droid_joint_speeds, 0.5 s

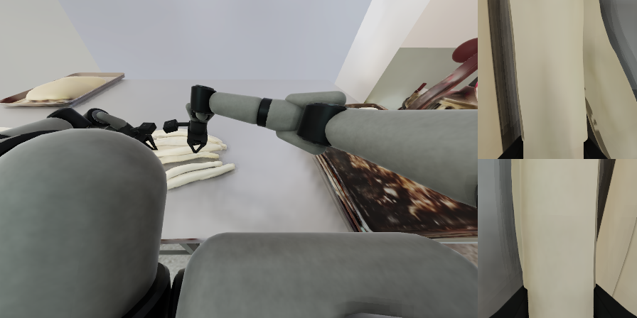R joints -66 -13 -62 -70 1 55 -64, 492 233 46, -1 30 -96, 98 18 5, 30. L joints -36 74 -30 -77 17 -23 -86, 481 402 29, -1 -48 -88, -100 8 -4, 27. Torso joints 577. Base. Camera 66 61 422, 70 0 -72, 0 -100 0

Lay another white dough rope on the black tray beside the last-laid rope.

[-0.20, 0.12, 0.08, -0.21, 0.09, 0.13, -0.11, 0.69, -0.14, 0.20, -0.06, -0.20, 0.18, 0.11, -0.06, 0.72, 0.000, 0.000, 0.000, 0.000]
